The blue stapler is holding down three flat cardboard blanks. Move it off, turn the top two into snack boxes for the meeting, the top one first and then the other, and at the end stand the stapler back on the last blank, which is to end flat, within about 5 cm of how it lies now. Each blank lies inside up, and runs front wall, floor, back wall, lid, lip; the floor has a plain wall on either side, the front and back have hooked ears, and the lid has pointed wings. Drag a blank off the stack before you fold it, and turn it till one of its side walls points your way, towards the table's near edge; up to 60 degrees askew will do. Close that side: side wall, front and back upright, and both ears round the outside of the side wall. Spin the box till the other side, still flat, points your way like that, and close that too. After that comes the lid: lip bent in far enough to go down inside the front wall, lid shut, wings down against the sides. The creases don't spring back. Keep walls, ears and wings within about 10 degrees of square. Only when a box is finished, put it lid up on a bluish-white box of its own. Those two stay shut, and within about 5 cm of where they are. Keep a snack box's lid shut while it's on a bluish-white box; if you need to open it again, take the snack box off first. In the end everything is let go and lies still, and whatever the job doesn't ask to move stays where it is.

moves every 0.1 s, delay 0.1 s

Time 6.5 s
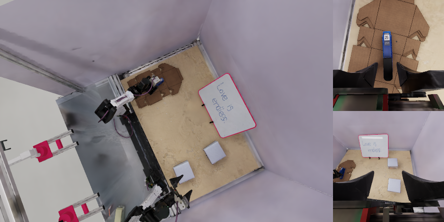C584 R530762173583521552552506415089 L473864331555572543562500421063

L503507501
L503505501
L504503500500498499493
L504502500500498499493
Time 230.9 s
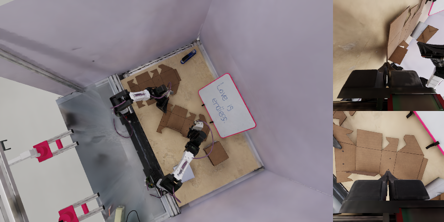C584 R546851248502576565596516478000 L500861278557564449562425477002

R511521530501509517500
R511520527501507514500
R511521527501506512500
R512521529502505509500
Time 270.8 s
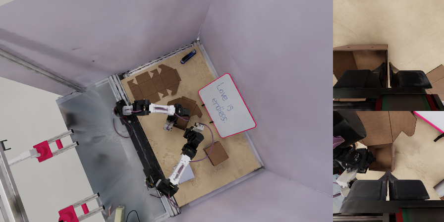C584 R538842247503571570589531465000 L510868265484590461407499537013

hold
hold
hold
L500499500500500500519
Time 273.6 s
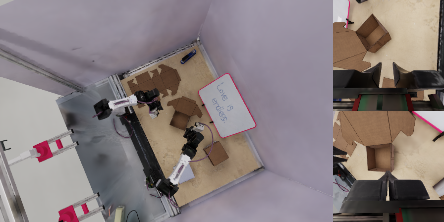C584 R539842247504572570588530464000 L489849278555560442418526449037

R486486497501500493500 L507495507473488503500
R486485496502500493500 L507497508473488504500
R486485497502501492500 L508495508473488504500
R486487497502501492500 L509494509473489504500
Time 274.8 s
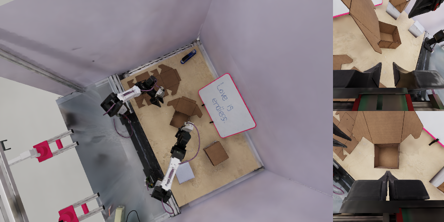C584 R527834248516570570593512466000 L492847291574533441456458421037

R492489498502503493500 L510490511482493500500
R494490498502503493500 L508492509484495500500
R495491497502503494500 L506495506485496500500
R494490497503502494500 L504497507485495501500
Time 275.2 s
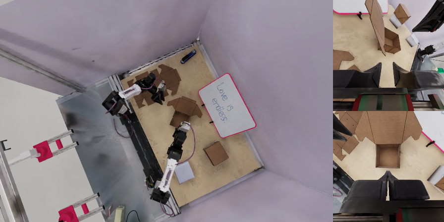C584 R524832248520569570594507466000 L495845295579527445467443425037

R495490497503502495500 L503499504489497500500
R495490497503502495500 L502499504489497500500
R495491497503502495500 L502499505489497500500
R494491497503502495500 L502500506488496500500
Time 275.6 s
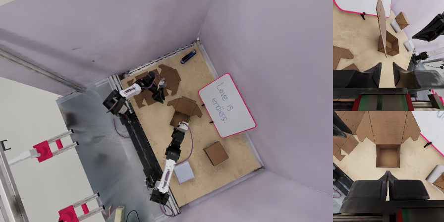C584 R523831248523568570594503465000 L496844298581523447474433430037

R495492497503501496500 L501501504491497499500
R498493497503501497500 L501500500495500498500
R499495497503502498500 L500499498498501496500
R499495498503501498500 L500500498500502496500
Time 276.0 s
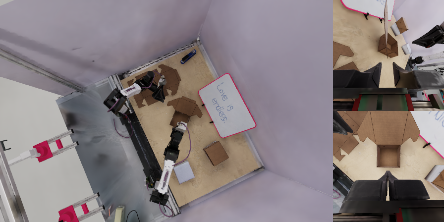C584 R521830248525567570594501466000 L496844299584522449480427435037

R499495498503501498500 L500501498500502496500
R499495498503501498500 L499501498501503496500
R499495498 L499501498501502496500
R499496500 L500502499501502497500
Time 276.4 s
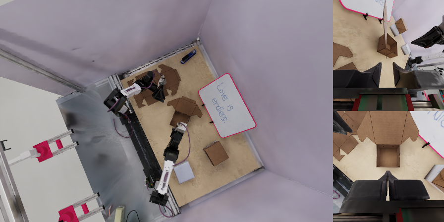C584 R521829247526566570594500465000 L496844299583520449478426436037

R500498501
hold
R500502500
R500503499
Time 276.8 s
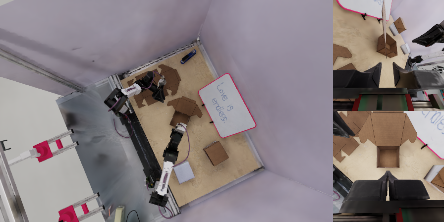C584 R521828247527564572593500464000 L496844299583518447476427436037

R500503499
R500502500
hold
hold
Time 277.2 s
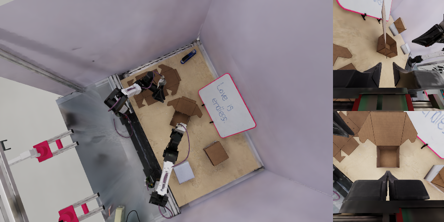C584 R521828247527565571593500464000 L496844299583518447476427436037

L514501501499500501500
R500501502 L527503502497501502500
R501500503 L541502497497501502500
R501500504 L550499492
R501500504 L541495492
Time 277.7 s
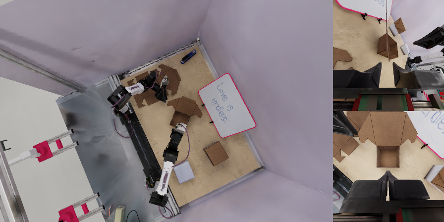C584 R521828247527565571593500464000 L502847298581518445475424439037

R501500506 L537492495501496499500
R501498507500501501500 L534492496501495499500
R502497508 L528494499501495499500
R502497508 L521495500501496499500
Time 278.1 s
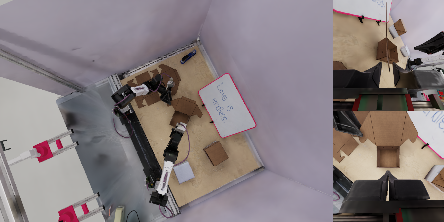C584 R521829247527565571593500464000 L510846295581518444475424440037

R501497506 L513495502501496499481
R501499505 L510495504501496500481
R501498505 L509496504501497500467
R501498505 L508497503501497500480
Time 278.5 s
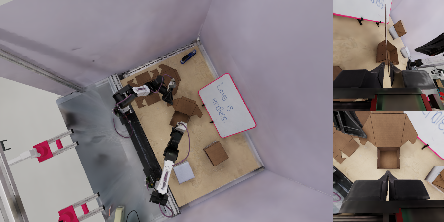C584 R522828249527565571593501464000 L513846294581517444474425439019

R501499504 L507496500504498499489
R501499503 L503496497507498497500
R500500502 L500493494514499494500
R500500502 L497489491521500491500
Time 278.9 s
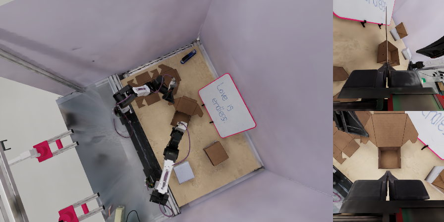C584 R522828250527564572593501464000 L515846295583519447477426437002

L494487488526500489498
L491489486528500489499
L490496486528500490498
L490502488528500491498
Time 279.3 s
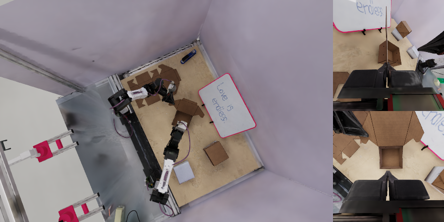C584 R522828250527565571593501464000 L515840292585521451469445422002

L490505489528499491498
L490506489528499491498
L489505489528499491498
L490504489529499491498
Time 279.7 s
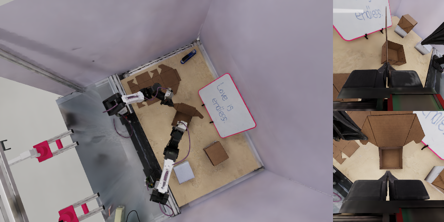C584 R522828250527565571593501463000 L514840288587524457465469412002

L490504490529499490498
L491505490529498490498
L491507492529498491498
L492506493529498490498
